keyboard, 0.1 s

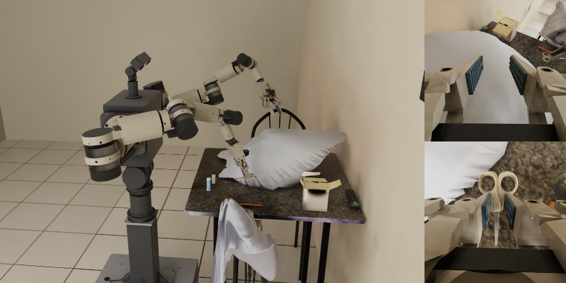R 152 780 1710, 38 91 14, 34 0 -94, 18. L 319 573 1989, 35 65 -68, -89 0 -46, 36. Camera 876, 0 34 94, 100 0 0

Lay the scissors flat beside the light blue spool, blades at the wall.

R> r19 x18
